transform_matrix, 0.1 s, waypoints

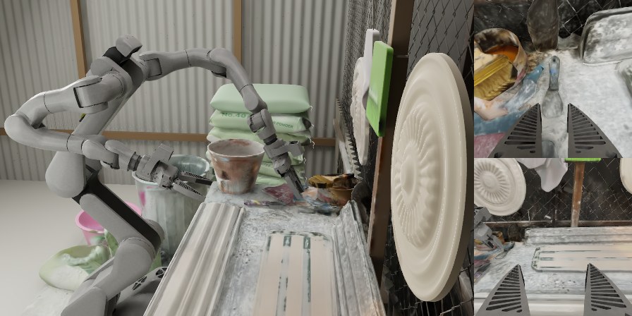R 343 -258 217, 94 -1 -35, -1 -100 -1, 118. L 667 58 83, 49 -5 -87, -16 -99 -4, 50. Camera 608 -1699 865, -10 93 -34, 99 11 0
right matrix: 0.349 -0.011 0.937 0.343 -0.011 -1.000 -0.008 -0.258 0.937 -0.008 -0.349 0.217; gripper: 0.118
left matrix: 0.858 -0.160 0.488 0.667 -0.157 -0.986 -0.046 0.058 0.489 -0.037 -0.871 0.083; gripper: 0.050

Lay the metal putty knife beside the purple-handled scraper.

left matrix: 0.838 -0.170 0.519 0.681 -0.167 -0.985 -0.052 0.056 0.520 -0.043 -0.853 0.082; gripper: 0.052
